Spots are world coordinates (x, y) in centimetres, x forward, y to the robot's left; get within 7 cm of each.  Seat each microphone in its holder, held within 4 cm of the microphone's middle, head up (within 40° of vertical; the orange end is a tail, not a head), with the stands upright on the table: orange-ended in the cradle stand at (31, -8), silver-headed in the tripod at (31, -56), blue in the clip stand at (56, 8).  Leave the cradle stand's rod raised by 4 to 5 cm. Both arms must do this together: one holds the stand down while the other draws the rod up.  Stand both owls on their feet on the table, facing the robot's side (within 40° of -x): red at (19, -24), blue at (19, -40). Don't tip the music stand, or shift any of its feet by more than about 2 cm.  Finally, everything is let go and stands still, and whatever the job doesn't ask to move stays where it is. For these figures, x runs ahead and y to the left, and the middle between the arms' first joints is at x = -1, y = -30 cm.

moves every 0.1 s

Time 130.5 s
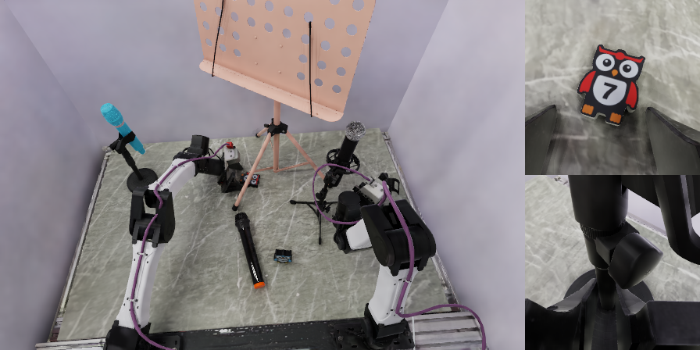C556 R587713377571512570570503429016 L480729405589544510511500401084

L499473500501503494500
L500472500501502493500
L500472500501502493500
L500472500501502493500
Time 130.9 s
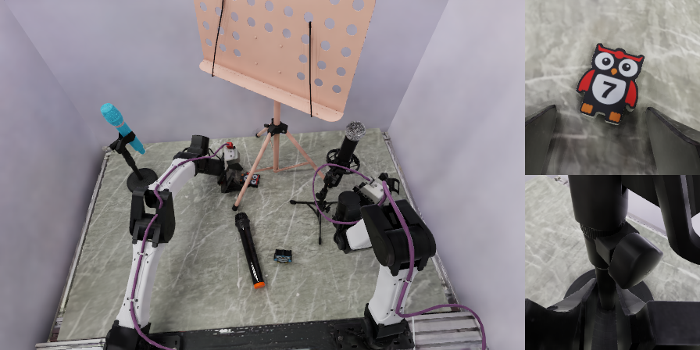C556 R587713377571512570570503429016 L480729405589544510511500401084

L500472500501502493500
L500473500501502493500
L500473500501502493500
L501474500501502494500
L503475499502503495500
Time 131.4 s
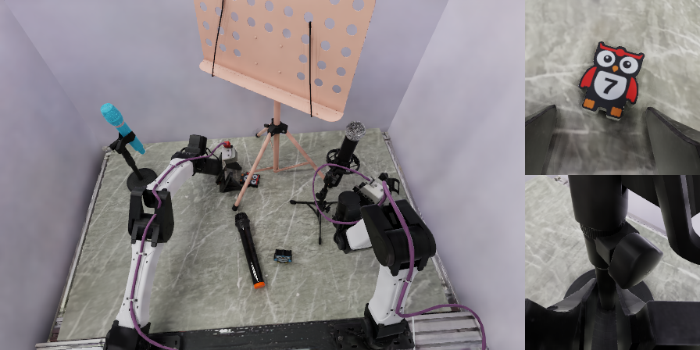C556 R587713377571512570570503429016 L478728405590542509511499401084

L504477499502502496500
L505479501503502497500
L503483502503501498500
L502489502
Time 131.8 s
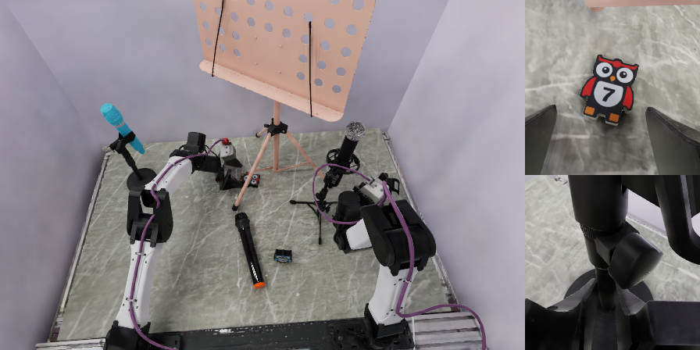C556 R587713377571512570570503429016 L479723405592538508509500400084

L501496501
hold
L501504500
L501504500
L501504500
L501504500
L500504500
L500504500
L500504501
L500504500
L499504501
L499504501
L503508499
L508512497500501501500
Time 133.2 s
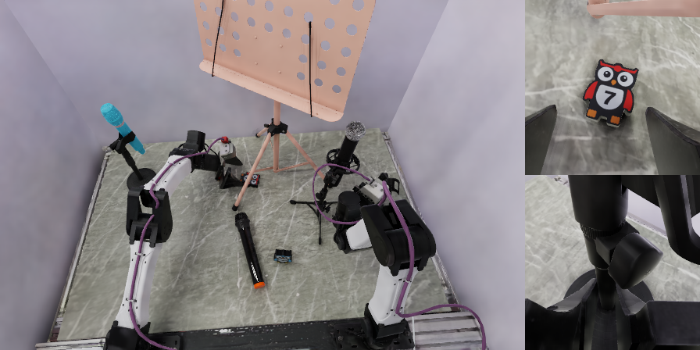C556 R587713377571512570570503429016 L479721405592538509509501400084

L507512497
L508516496
L510519495
L510521494
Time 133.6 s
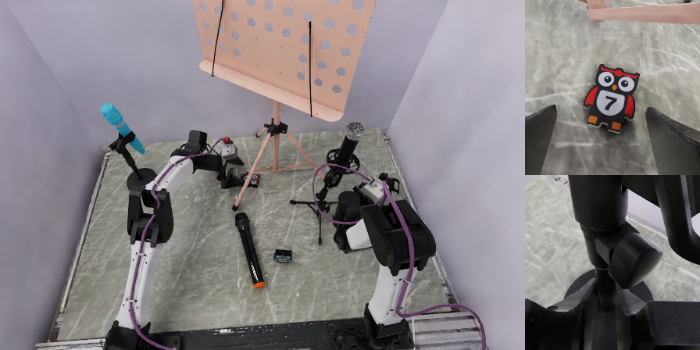C556 R587713377571512570570503429016 L481722405592537508508502400084

L507521494
L507518496
L507516498
L508516499
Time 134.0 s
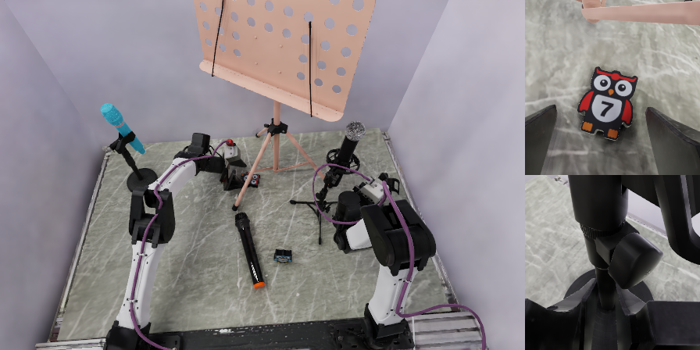C556 R587713377571512570570503429016 L483723405592538508508502400084

L510518498
L508518498
L505519497
L502519498
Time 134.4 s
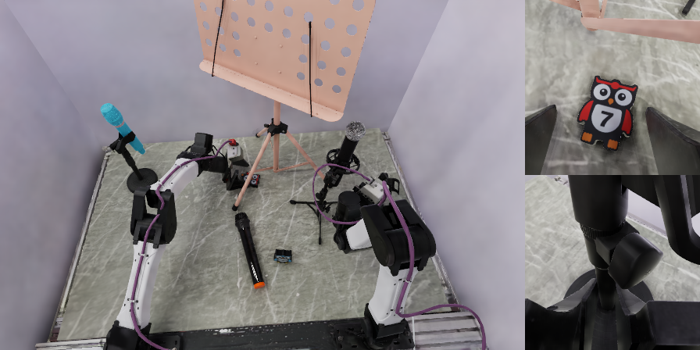C556 R587713377571512570570503429016 L485723405592537508508503400084

L501520498
L500520498
L500520498
L500519497
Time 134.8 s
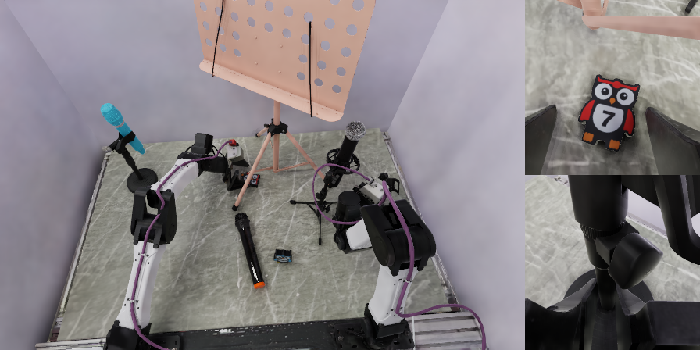C556 R587713377571512570570503429016 L485724405592538509508503400084

L500517497497501501460
L501511497498501501460
L501504498499501500460
L501499498500501500460
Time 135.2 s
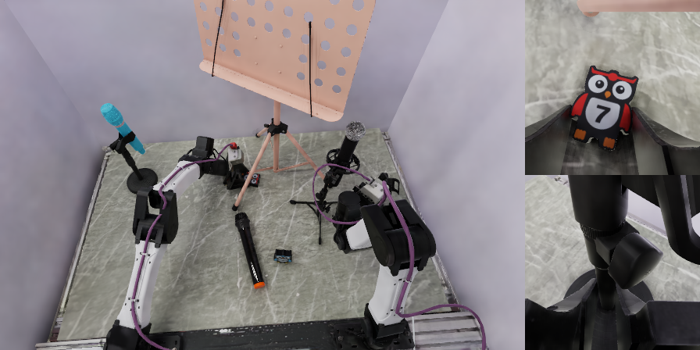C556 R587713377571512570570503429016 L485728404592538508508501400055

L501499498500501500460
L501499498500501500460
hold
hold
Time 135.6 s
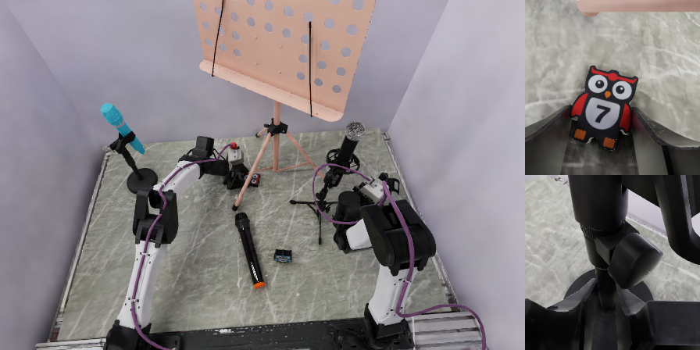C556 R587713377571512570570503429016 L485728404592538508508501400055

hold
hold
hold
hold
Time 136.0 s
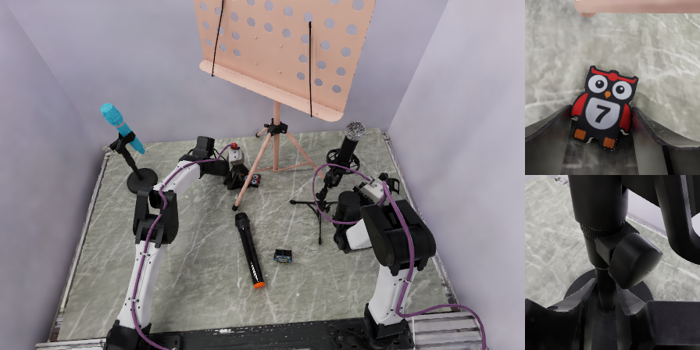C556 R587713377571512570570503429016 L485728404592538507507501400055

hold
L500489501
L499480500
L497473501500499500490
L494468502
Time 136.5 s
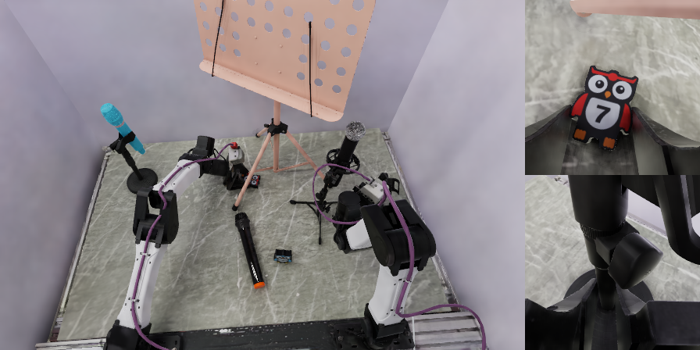C556 R587713377571512570570503429016 L485728403592540506507497400055

L480466502502496499490
L467463503504493499490
L456464499504490500490
L447464500506487500490
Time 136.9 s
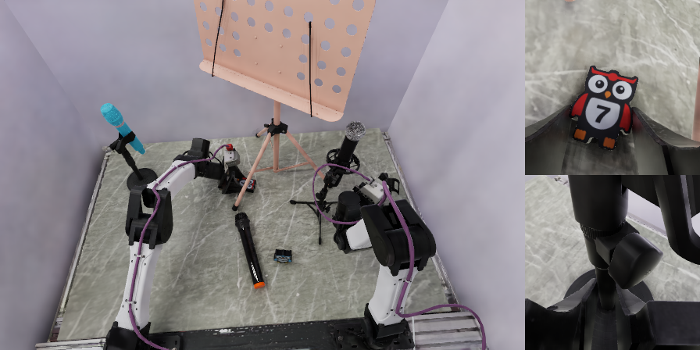C556 R587713377571512570570503429016 L479726397591541506511491401055

L450466504509487500490
L455468500510486500490
L460470495510485501490
L469472494509487501490
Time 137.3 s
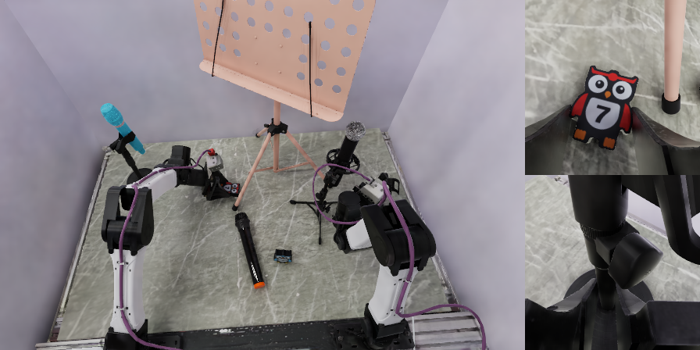C556 R587713377571512570570503429016 L467725391589544516522490403055

L468470494510485500490
L465470495511484500490
L464475491509483500490
L462475491509482500490
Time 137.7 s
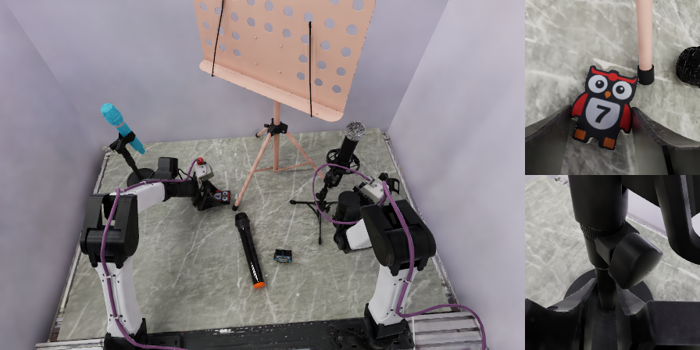C556 R587713377571512570570503429016 L459723382585545526534490406055

L462476491510481500490
L461478486510481500490
L470477495510485500490
L470477496511485500490
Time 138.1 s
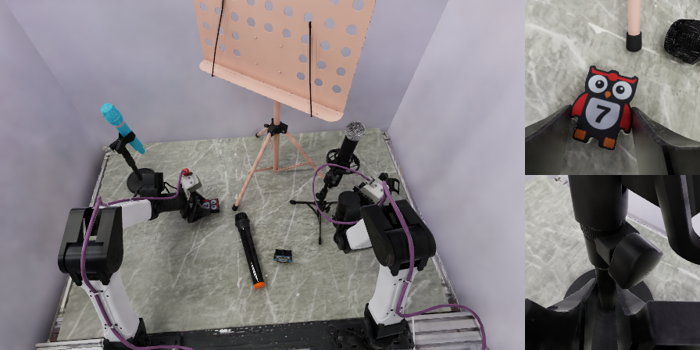C556 R587713377571512570570503429016 L450723374581546537546491412055

L469478493511483500490
L464483481510481500490
L469481490510484500490
L468479494512483500490
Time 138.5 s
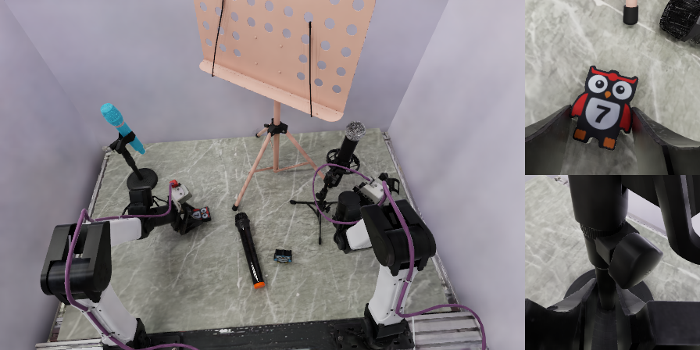C556 R587713377571512570570503429016 L443722365575546548557492418055

L468481492512482500490
L463487480510480500490
L470485489509483500490
L470484493511483500490
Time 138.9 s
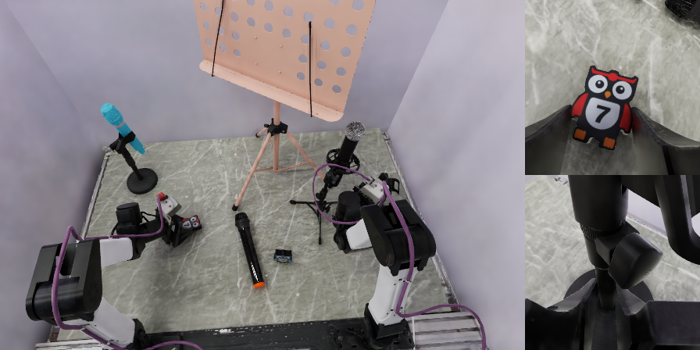C556 R587713377571512570570503429016 L436723357567545559568494427055

L472486494512484500490
L472490488510484500490
L474492492510485500490
L478491500511487501490
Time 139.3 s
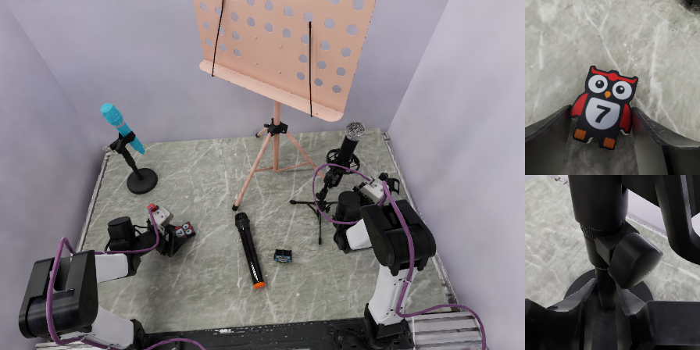C556 R587713377571512570570503429016 L431725351560544567576494435055

L481492504511489501490
L485494506510491501490
L487495508509493501490
L489498508508494501490
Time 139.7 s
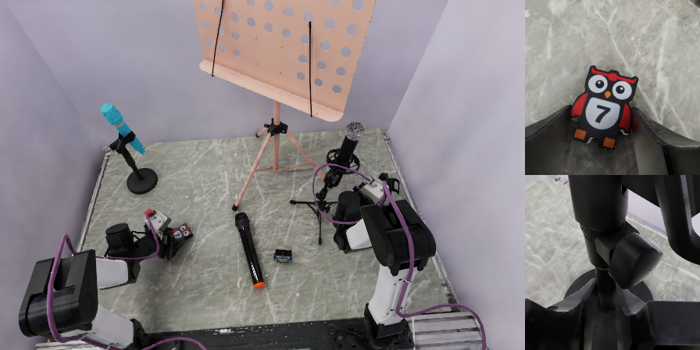C556 R587713377571512570570503429016 L429726350557542571579497438055

L490500507506495501490
L490500507506495501490
L490499507507495501490
L490500506506495501490
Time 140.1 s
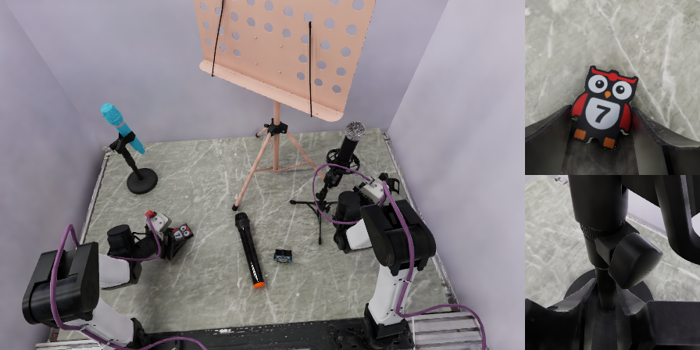C556 R587713377571512570570503429016 L429728351557540572579499438055

L491499504505495501490
L491499502503495501490
L491498501502495500490
L491498500502495500490
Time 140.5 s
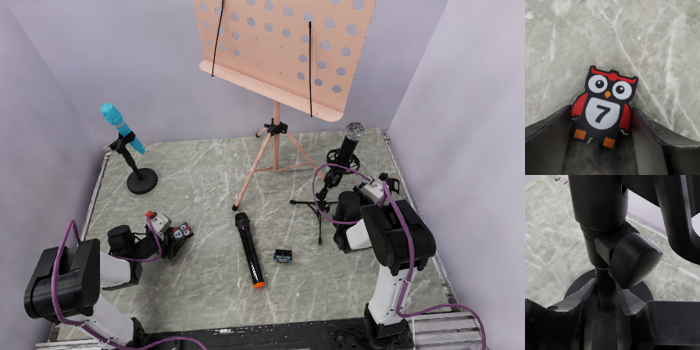C556 R587713377571512570570503429016 L429728351557539572579500438055

L491498500502495500490
L491498500501495500490
L492498501501495500490
L495498502501497500490
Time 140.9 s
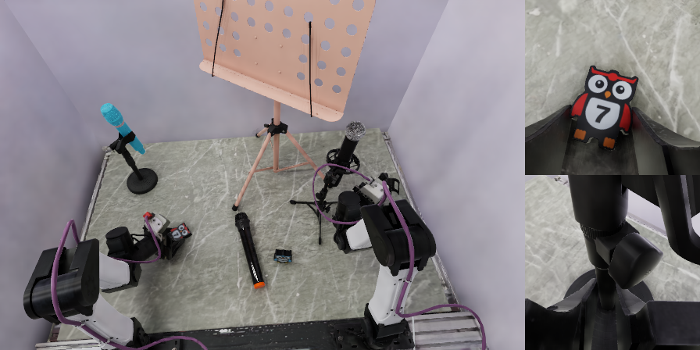C556 R587713377571512570570503429016 L427728351555539574580500441055

L497498501
L498498501
hold
hold
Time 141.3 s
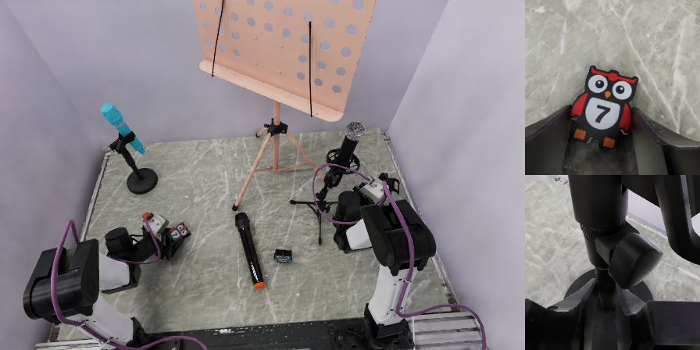C556 R587713377571512570570503429016 L426728351554539575581500442055

hold
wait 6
L501499501500500500531
L501499501500500500531
L501499501500500500529
